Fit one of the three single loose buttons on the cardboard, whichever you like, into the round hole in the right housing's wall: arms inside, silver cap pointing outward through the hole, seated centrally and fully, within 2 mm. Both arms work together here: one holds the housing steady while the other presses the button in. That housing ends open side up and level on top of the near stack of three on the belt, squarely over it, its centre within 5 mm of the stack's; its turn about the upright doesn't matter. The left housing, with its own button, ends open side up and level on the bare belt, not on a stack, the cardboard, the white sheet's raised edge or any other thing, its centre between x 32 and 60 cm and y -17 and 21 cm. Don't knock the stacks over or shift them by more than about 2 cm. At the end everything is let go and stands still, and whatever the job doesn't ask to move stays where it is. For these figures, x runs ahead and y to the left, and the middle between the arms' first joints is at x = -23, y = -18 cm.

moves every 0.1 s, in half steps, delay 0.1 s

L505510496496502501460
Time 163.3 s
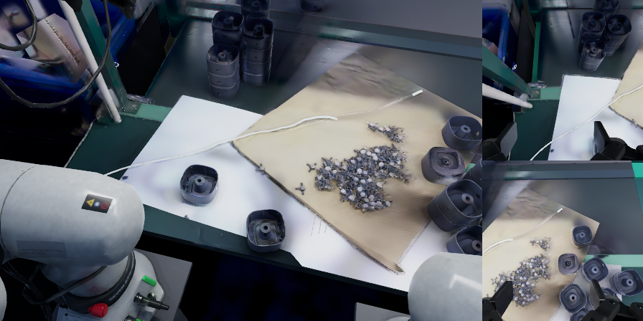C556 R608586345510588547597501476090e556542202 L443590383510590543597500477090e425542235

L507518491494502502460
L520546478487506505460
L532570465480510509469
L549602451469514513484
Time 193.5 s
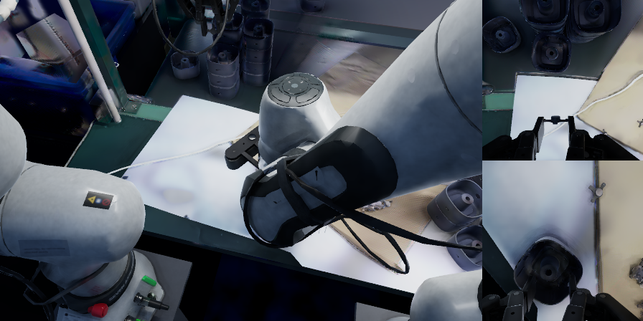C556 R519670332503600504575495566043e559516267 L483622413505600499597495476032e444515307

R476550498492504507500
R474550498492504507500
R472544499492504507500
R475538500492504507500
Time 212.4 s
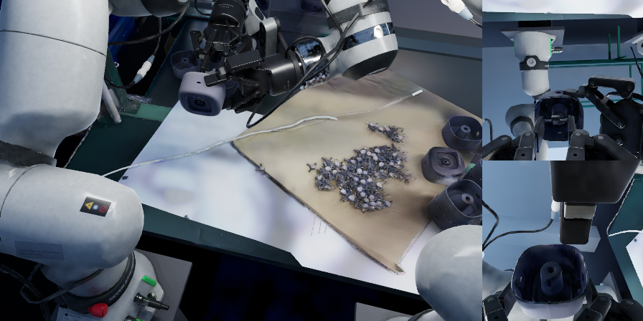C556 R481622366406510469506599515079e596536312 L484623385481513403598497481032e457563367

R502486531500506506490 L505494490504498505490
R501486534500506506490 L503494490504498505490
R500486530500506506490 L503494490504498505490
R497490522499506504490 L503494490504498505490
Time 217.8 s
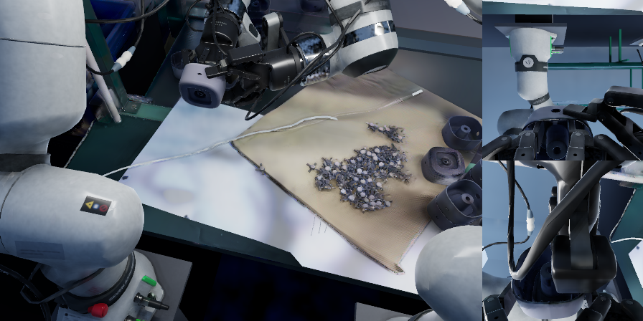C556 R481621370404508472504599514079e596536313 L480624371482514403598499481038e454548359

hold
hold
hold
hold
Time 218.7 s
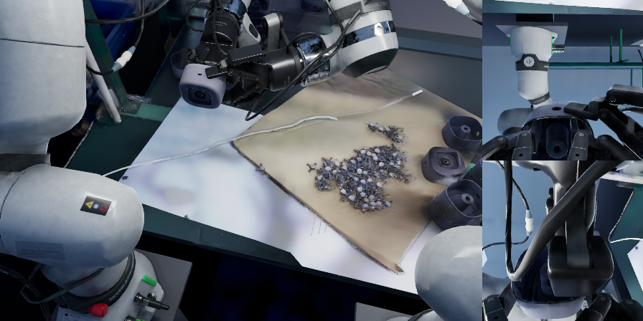C556 R481621370404508472504599514079e596536313 L480624370481513403598500481038e454548359

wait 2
L503500501
L503498501
L503492501500502500500
L503486501
L502480499502504499500
L503476501502506499500
L503474501502508499500
L503470501504508499500
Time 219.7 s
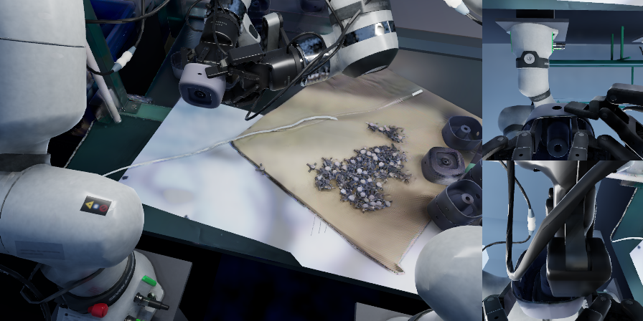C556 R482620370404507472503599514079e596536313 L480622370480512403598501480038e455548359

L503474501504508501500
L503476501506508500500
L503478501506508500493
R497502499 L503482501506506498493
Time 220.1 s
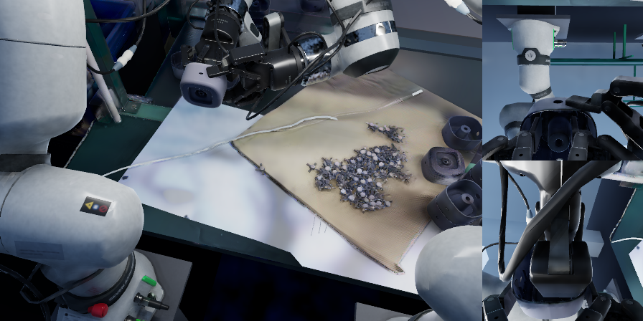C556 R482620370404507472503599514079e596536313 L480621370479512403598501479037e455548359

R497502499 L503484501504506499493
L501486502504504499500
L499486503504504499500
L501486504504504499500
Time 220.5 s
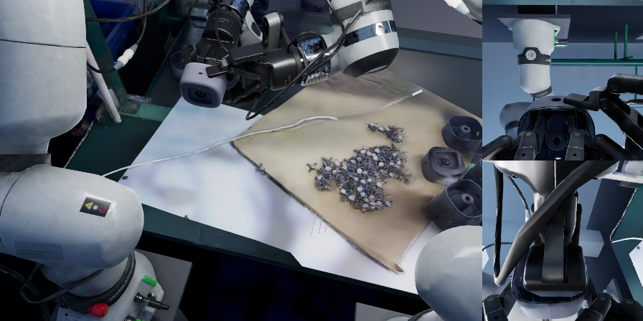C556 R482620370404507472503599514079e596536313 L480620370478512403598501478031e455547358

L501488502
L501492502
hold
hold
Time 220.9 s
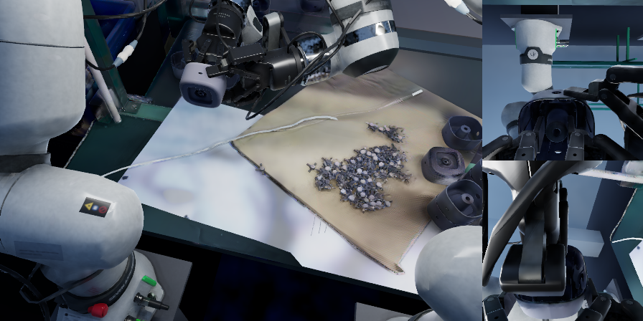C556 R482620370404507472503599514079e596536313 L480618370477514404597502477031e455546357

L500506500
L500506500
L500506500
L500506500
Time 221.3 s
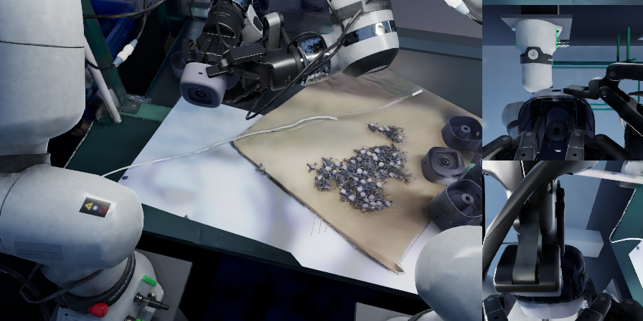C556 R482620370404508472504599514079e596536313 L480618370477514404597501477031e455546357

L500506500
L500506500
L500504500
hold
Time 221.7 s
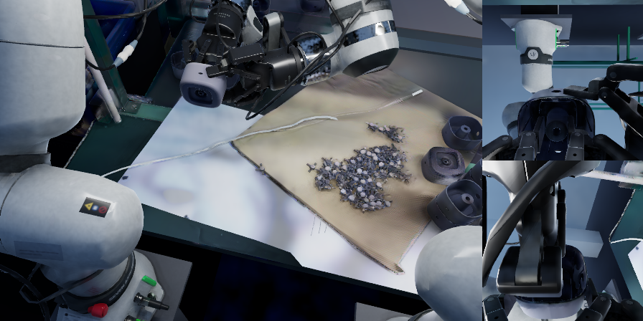C556 R482621370404508472504599514079e596536313 L480619370477513404597501476031e455546357

hold
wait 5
L501500502503498508500
L501500502505498515500
L503500501512494540500
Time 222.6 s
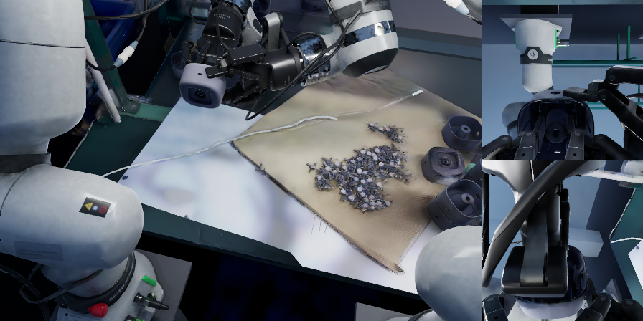C556 R481621370404508472504599514079e596536313 L480619370477513404597502477031e456546357

L503500501517490562500
L504498501521488586500
L506498500527484601500
L508494499528482611500
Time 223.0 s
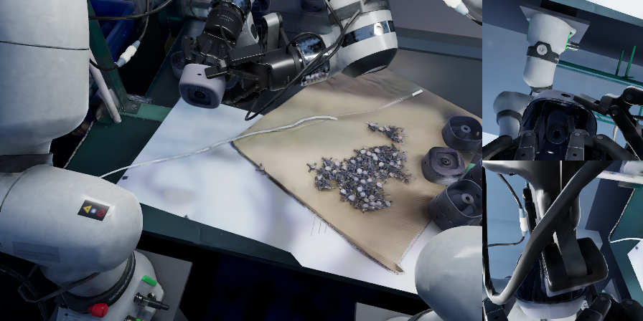C556 R481621370404508472504599514079e596536313 L479620371475514404587546484031e459547357

L509492497529480615500
L511490496528480611500
L513490495527480607500
L515490495525482595500
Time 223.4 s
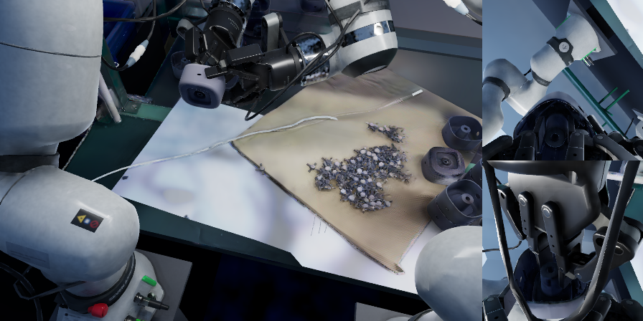C556 R481621370404508472504599515079e596536313 L479620371474514404549587500031e463547355

L515490495521482586500
L515490495518484570500
L513492495514486559500
L513492495511488543500
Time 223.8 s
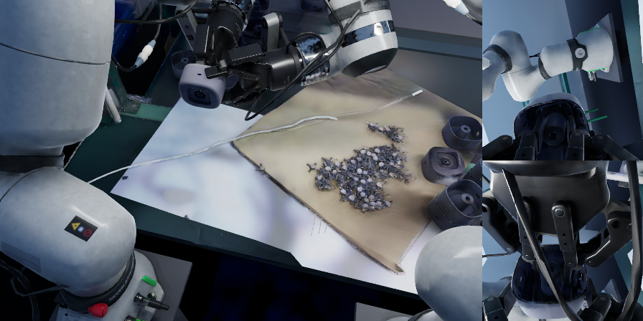C556 R481621370404508472504599514079e596536313 L479620371474515405518598510031e466547354

L515494495507488533500
L515494495503490522500
L515494495502492512500
L513496495500492506500
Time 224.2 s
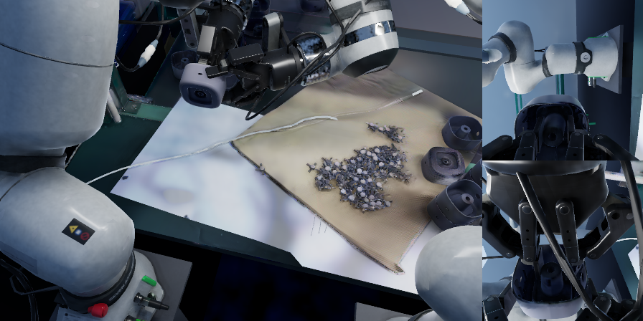C556 R482621370404508472504599514079e596536313 L479620371474515405505599514031e467547353

L513498494499492504500
L513498494499492504518
L513498494499494504518
L514498493499494504518
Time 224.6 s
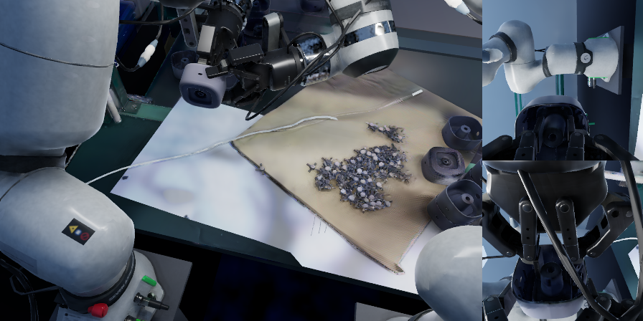C556 R482621370404508472504599514079e596536313 L479620371474514405505599513045e467546353

L515500495501494504506
R497498503 L513502495501494504500
R497498503 L511502496
R494498502 L511502494501498502488
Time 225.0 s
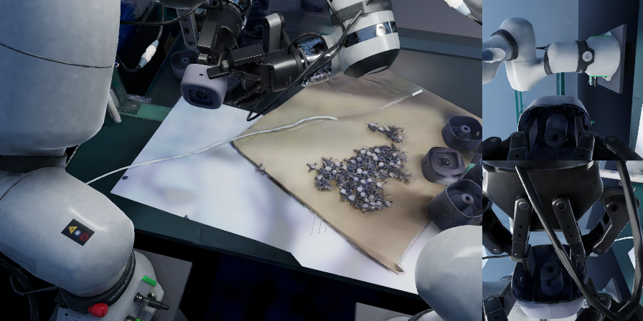C556 R482621370404508472504599514079e596536313 L480619371476514404503599514048e467546353

R494498502 L509502495500498500488
R494498502 L509502495500500500488
R494500502 L497504499
R495500504 L492504501
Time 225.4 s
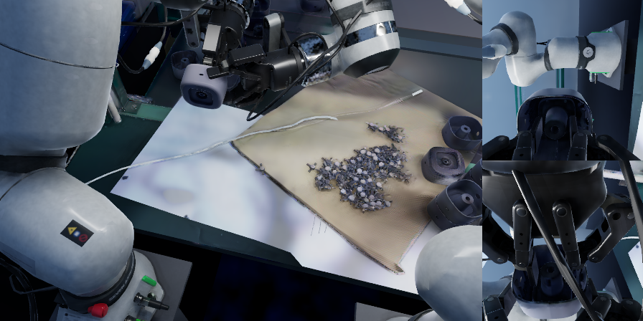C556 R482621369404508471504599514079e596536313 L482619370476514404502599514036e468547353

R497500503 L488502502
R498500505 L488500502
R498500505 L488500502
R499500504 L490500501
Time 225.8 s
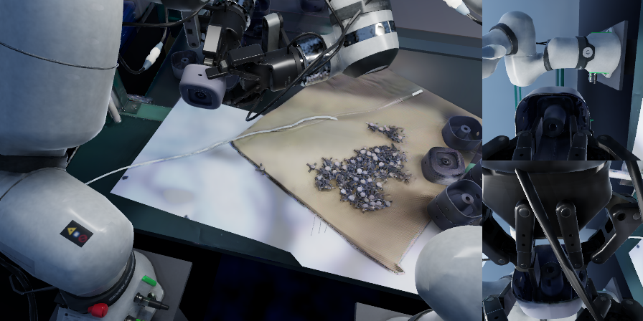C556 R482620369405508471504599514079e596536313 L482620370477514404502599514036e468547353

R499502504 L492500501
L494500500
L494498500
L496498499
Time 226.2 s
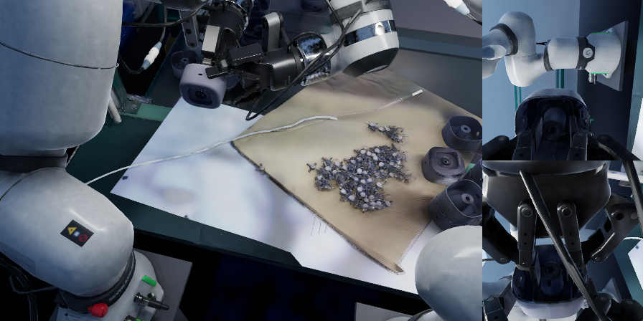C556 R482621370404508472504599515079e596536313 L481620370477514404502599514036e468547353

hold
hold
hold
hold
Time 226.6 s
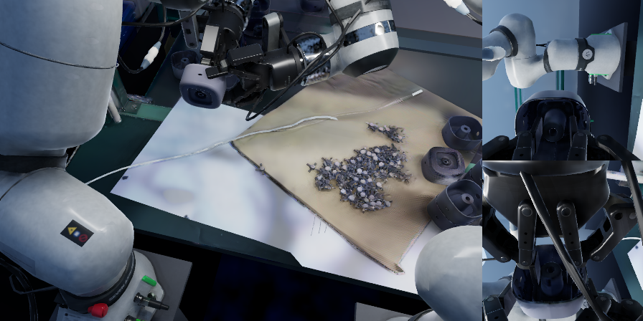C556 R482621370404508472504599515079e596536313 L481620370476514404502599514036e468547353

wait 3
L499498498
L498498494
L500498494
L501500496
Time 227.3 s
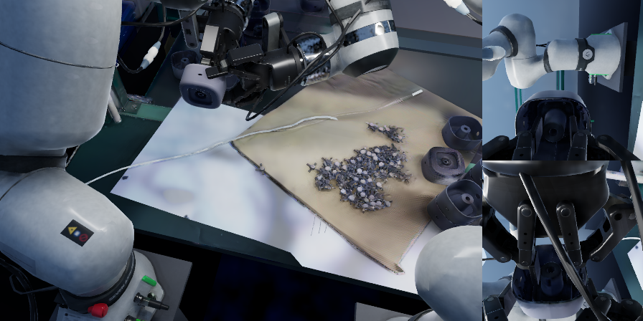C556 R482621370404508472504599515079e596536313 L481620370476514404502599514036e468546353

L501500496500500500518
L499500498500500500518
L499500498500500500518
L499500498500500500506
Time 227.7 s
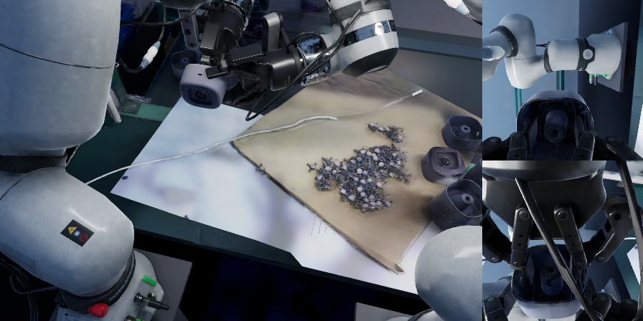C556 R482621370404509472505599515079e596536313 L481620370476514404502599514049e467546353

L499500498500500500506
L499500498500500500506
L501500497500500500506
L502500499500500500506
L502500499500500500506
L502500499500500500506
L502500499500500500506
L502500499500500500506
L502500499500500500506
L502500499500500500506
L502500499500500500506
L502500499500500500506
L502500499500500500485
L502500499500500500485
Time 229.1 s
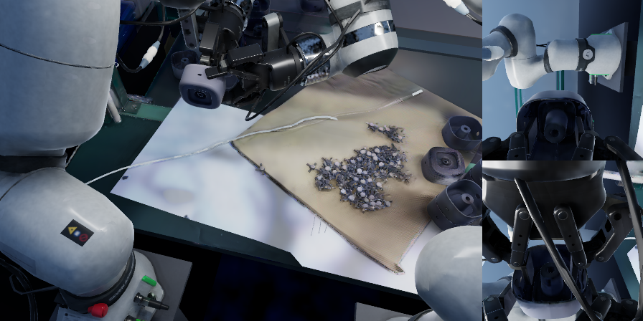C556 R481621370404508472504599514079e596536313 L481620370476514404502599514044e467546353

L502500499500500500485
L502502499500500500494
hold
hold
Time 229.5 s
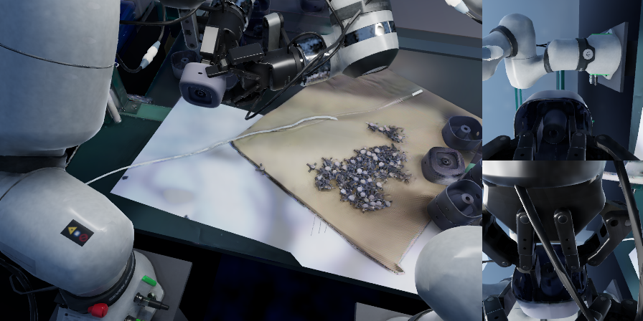C556 R482621370404507472504599514079e596536313 L481620369476514404503599514034e467546352

hold
hold
hold
hold
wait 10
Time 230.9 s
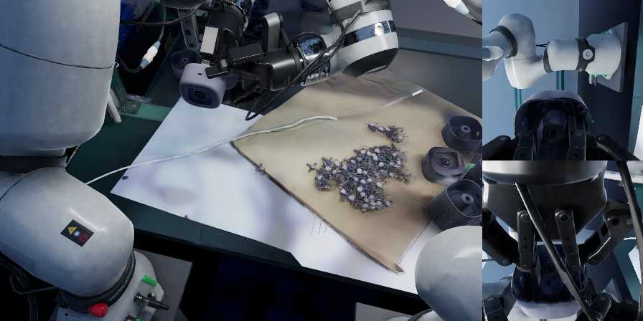C556 R481621370404508472504599514079e596536313 L481620369476514404502599514034e467546352

hold
L501500502500498500466
L501500502500498500466
L501500502500498500467
L501500502500500500474
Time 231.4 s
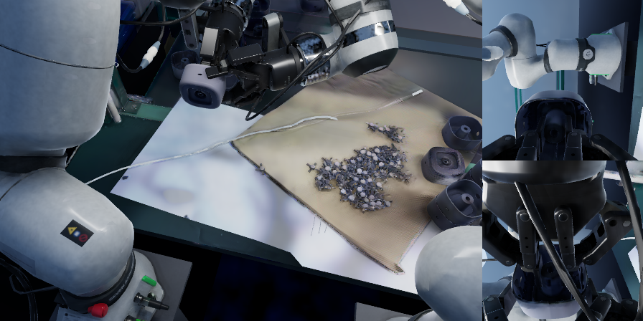C556 R481621370404508472504599514079e596536313 L481620369476514404502599514026e467546352

L501500502500500500474
L501500502500500500474
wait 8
R500498500500500500514
R500498500500500500511
R500498500500500500511
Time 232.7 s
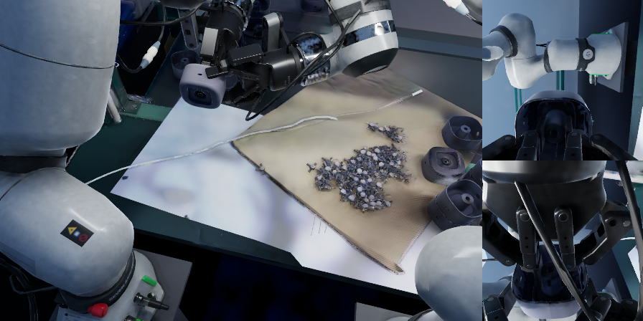C556 R481621370404508472504599514081e596536313 L481620369476514404502599514026e467546352

R500498500498500501509
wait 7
R506500500
R510500499
R525502493
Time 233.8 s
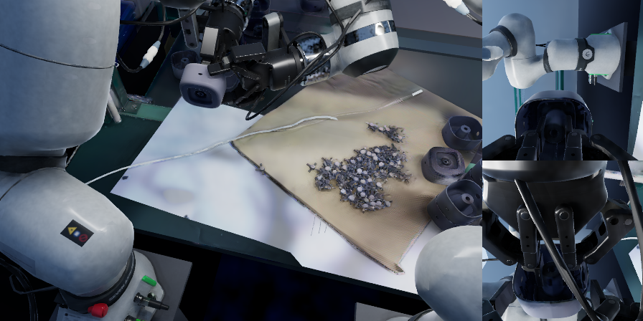C556 R482620370404507472503599514090e596536313 L481620370476515404502599514026e467546352

R541502490
R561506481 L491500503504500499490
R576508474 L484500508508500497490
R581510470 L466502524519500493490
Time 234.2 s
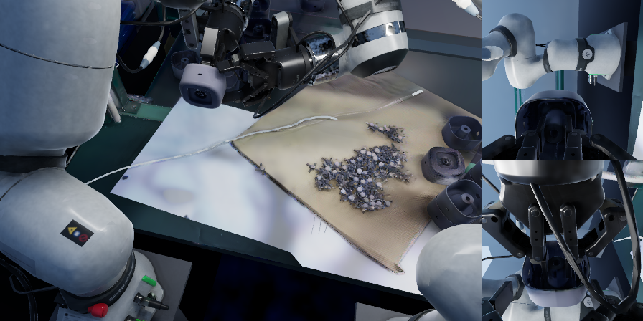C556 R490619370404504472500599512090e600536311 L480620370476515404502599515026e467545352

R578512469504498492500 L451504536531500491490
R567512468506498492500 L454508563547502488490
R557512468507498489500 L466512579558502484490
R540514469509498489500 L485518598568504483490
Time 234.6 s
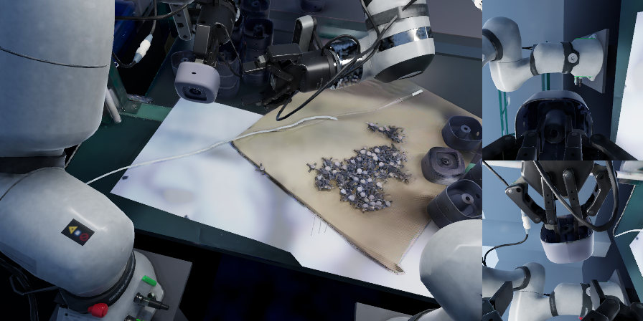C556 R498619369404502473499599510090e603536308 L477624378479532408506595532026e465543351

R530514471509496489500 L501524612574506483490
R520514472509496489500 L509528618576508482490
R513514476509496489500 L514532620576508482490
R509514478507498489500 L513534616575508484490
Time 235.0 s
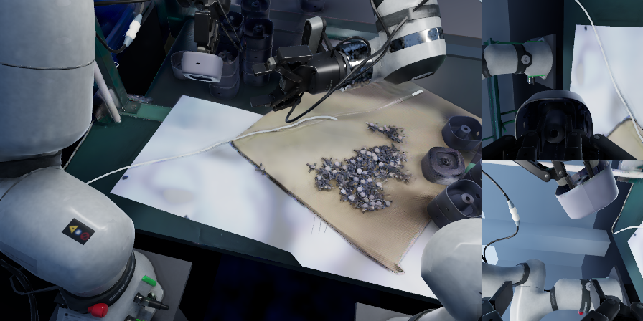C556 R501619368404502472499599511090e604535307 L480629398485567427514574566026e461537346

R510514480507498491500 L511536611575508484490
R510514480507498491500 L511536604573508485490
R511512482507498491500 L509534599573506485490
R509510484507498491500 L507528587568506487490
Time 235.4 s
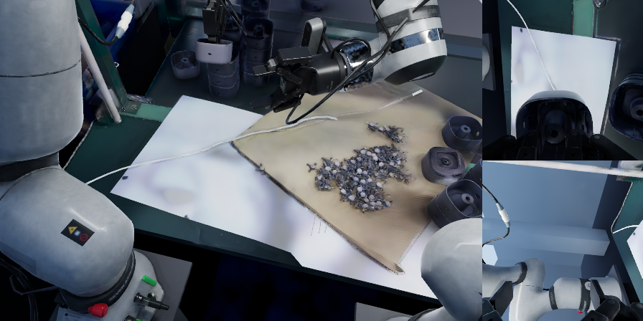C556 R501620366404503472500599511090e603534306 L484636419492591459519542589026e459532341

R507508489506498492500 L505524576564508488490
R502504495504498492500 L504518560554508490490
L503516550548508492490
L499514532537508496490
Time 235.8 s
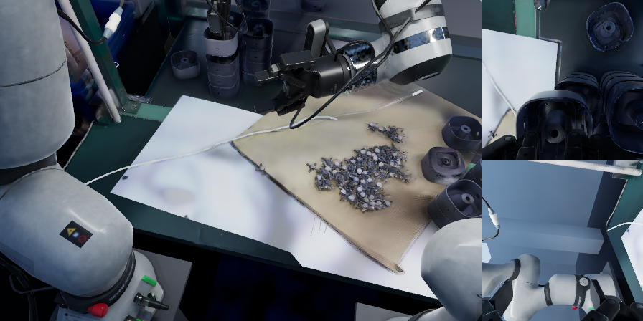C556 R503620365404508471504599514090e600532304 L487641434499599487521513597026e457528336

R496500501 L496514520528508496490
L495516504519508500490
L494518496513508500490
R499500504 L494516489509508501490
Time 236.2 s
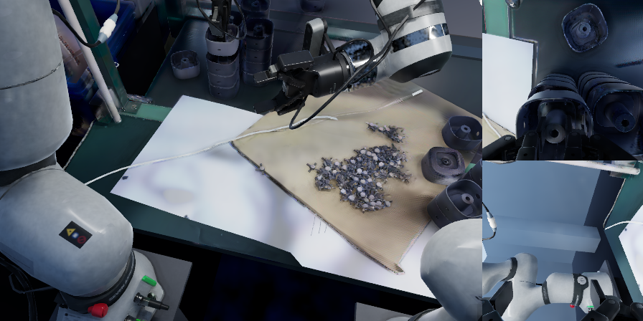C556 R502621364405509471505599515090e599531304 L487646438501600498521502598026e457527335

R499498504 L496514489507508502490
R497498503 L498508488505506502490
R497498503 L499502490505506502490
R497498503 L499498492504506501490
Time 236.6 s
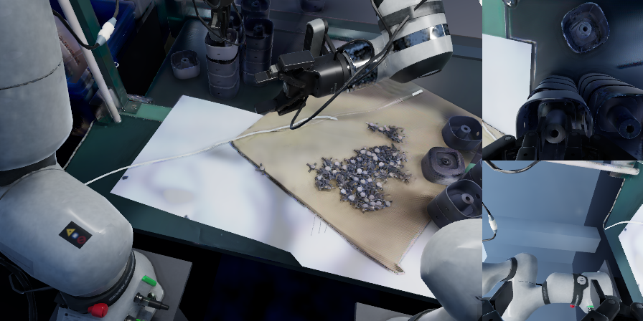C556 R502621364405509471505599515090e599531304 L487648437501600498521501598026e457527335

R497498503 L498496494504506501490
R497498503 L498496494504506501490
R497498503 L497496492504506501490
R498498505 L499496492503506501490
R498498505 L499494490
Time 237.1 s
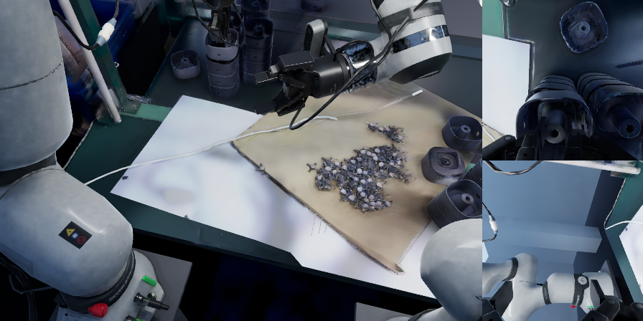C556 R502621364405508471504599514090e600531304 L487648438501600500522500597026e457527335

R499498504 L497492492
R500498506 L496492495
R500498506 L495494498
R499498504 L496498499
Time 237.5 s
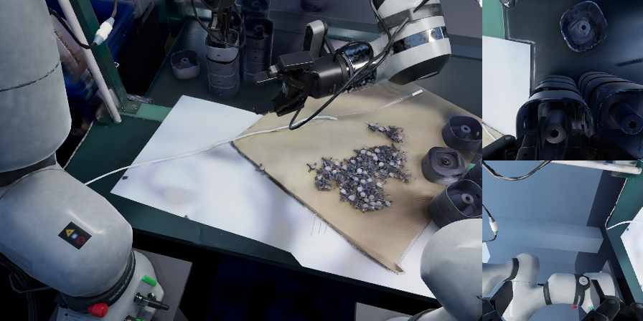C556 R502621365405507471503599514090e600532305 L487647437500600500524500597026e457527334

hold
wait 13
L503504501
L502506499
L502506499
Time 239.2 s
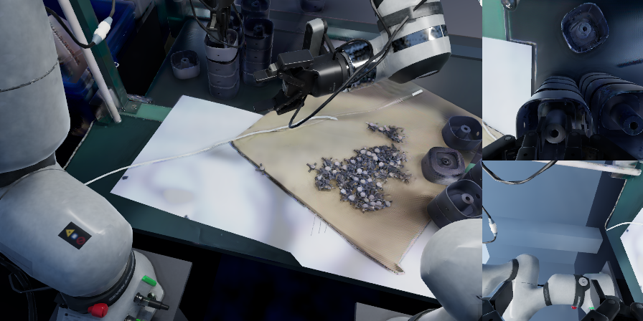C556 R502621365405508471504599514090e600532305 L487647436500600500524500597026e457526334

L500506500
L500506500
L500506500
L500506500
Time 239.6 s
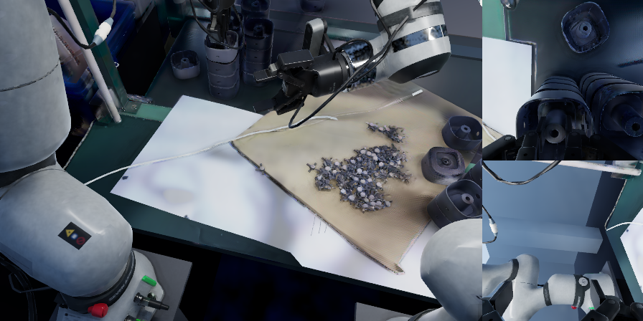C556 R502621365405508471504599514090e600532305 L487648436500600500524500597026e457527334

hold
L500502500
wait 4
L500504500
L499506498
L499508498
L499510498
L501510497
L501510497
L501510497
L501510497
L501508497500500500514
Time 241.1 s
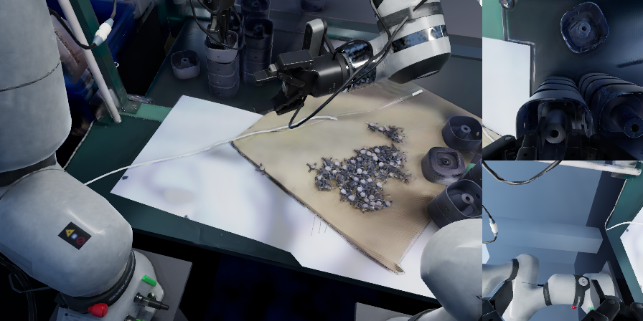C556 R502621365405508471504599514090e600532305 L487649437500600500524500597026e457527334

L501506497500500500512
L501506497500500500512
L501506497500500500507
L501490497
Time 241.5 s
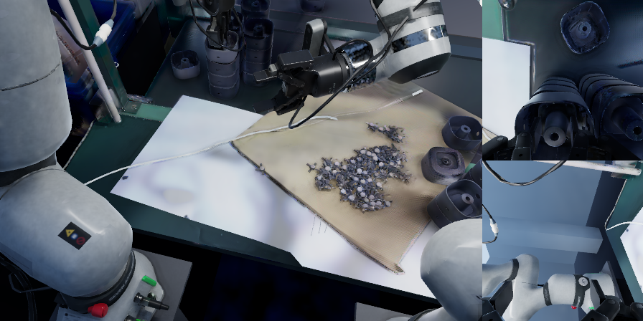C556 R502621365405508471504599514090e600532305 L486650436500600500524500597038e457527334

L504472499
L504444499
L504418499
L502394493
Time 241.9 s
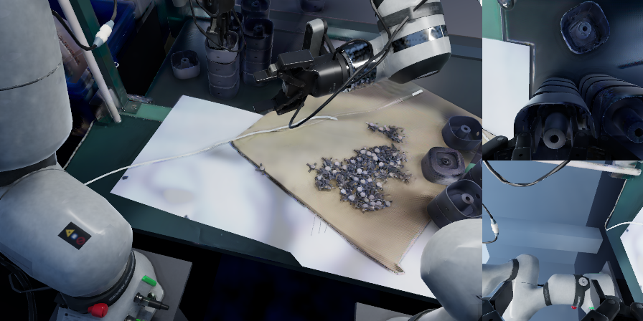C556 R502621365405508471504599514090e600532305 L487649437500600501524499597038e457526333

L497380486
L494380477
L490388472
L491410474
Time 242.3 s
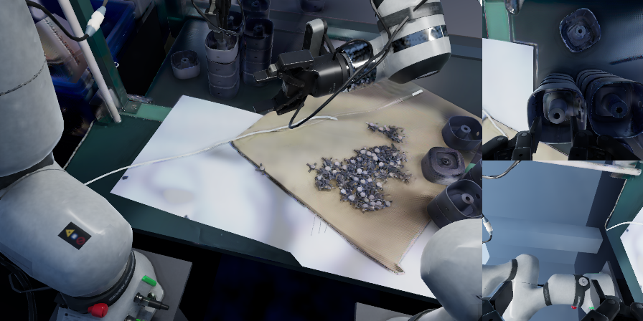C556 R502621365405508471504599514090e600532305 L487635436501600501525498597038e454523329

L492430477
L493454481
L493470486
L494478487
